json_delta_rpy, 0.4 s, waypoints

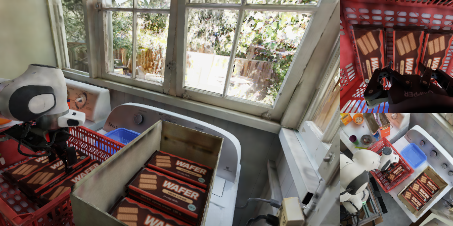R 349 169 45, -2 -1 -100, -27 96 -1, 88. Camera 240 -392 482, 70 60 -38, 68 -73 11

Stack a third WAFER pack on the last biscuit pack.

{"arm": {"position": {"x": 1.6, "y": 4.5, "z": -6.3}, "rotation": {"roll": 0.8, "pitch": -0.8, "yaw": 0.0}}}
